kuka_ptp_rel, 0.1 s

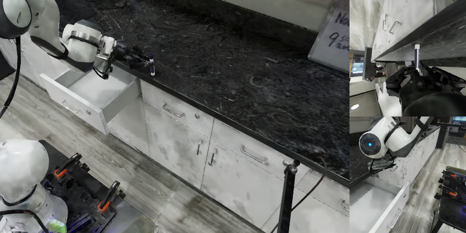R joints 43 36 -22 -109 -73 126 134, 676 84 71, 53 -73 -43, 81 58 0, 22. Camera 0 -492 790, 53 35 -77, 56 -83 0

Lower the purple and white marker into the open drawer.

PTP_REL {A1 0.07, A2 0.04, A3 -0.08, A4 0.07, A5 0.06, A6 -0.04, A7 -0.03}
GRIP(0.4)
